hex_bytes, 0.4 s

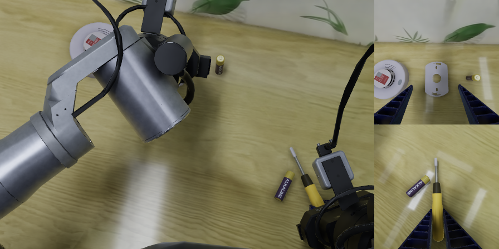R 204 866 175, -18 87 46, 93 0 36, 20. L -34 804 407, 9 80 59, 99 0 -16, 83. Camera 885, 0 94 34, 100 0 0

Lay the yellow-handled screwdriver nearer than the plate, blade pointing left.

8EF8006777FE8067FFFFF800800800800800800327
